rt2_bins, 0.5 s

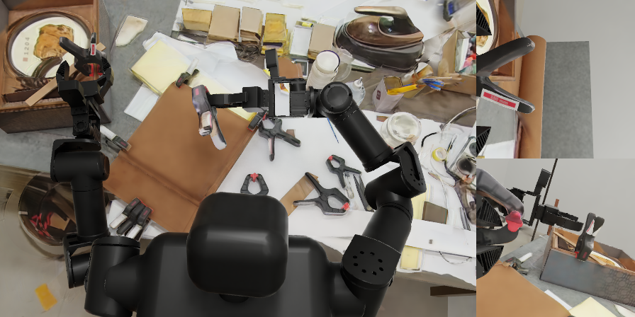R 471 86 257, 4 97 -23, 35 -23 -91, 22. L 598 439 256, 98 19 1, 19 -98 0, 94. Camera -37 5 1167, 36 0 -93, 4 -100 1

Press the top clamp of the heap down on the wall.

0 128 128 128 128 128 128 255 134 131 129 128 128 128 1
